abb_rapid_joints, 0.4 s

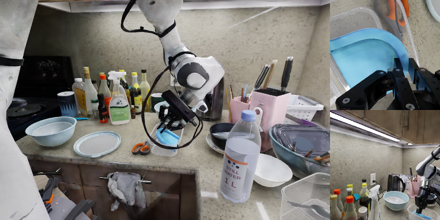R joints -20 25 12 -118 31 120 -32, 512 36 66, -20 56 -80, 0 82 57, 16. Camera -10 -354 400, 76 54 -36, 58 -81 0
MoveAbsJ [-20.1,25.1,11.8,-118.4,30.9,119.8,-32.1], vmax, fine, tool0;
g_MoveTo 15.9;

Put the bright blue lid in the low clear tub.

MoveAbsJ [-20.1,24.7,11.8,-118.8,30.9,119.8,-32.1], vmax, fine, tool0;
g_MoveTo 30.9;
